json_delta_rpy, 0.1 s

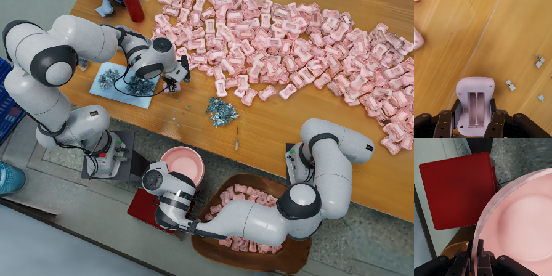R -185 148 52, -1 -2 -100, 87 -50 0, 9. L 303 179 50, -2 2 -100, -97 -23 2, 42. Camera -248 -21 1293, 24 1 -97, 5 -100 0

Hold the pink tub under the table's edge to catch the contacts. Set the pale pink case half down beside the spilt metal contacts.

{"right": {"position": {"x": 0.0, "y": 2.8, "z": -13.9}, "rotation": {"roll": 0.0, "pitch": 0.0, "yaw": 2.5}, "grip": 0.00}, "left": {"position": {"x": 0.3, "y": 0.5, "z": -1.5}, "rotation": {"roll": 0.0, "pitch": 0.1, "yaw": -0.5}, "grip": 0.03}}
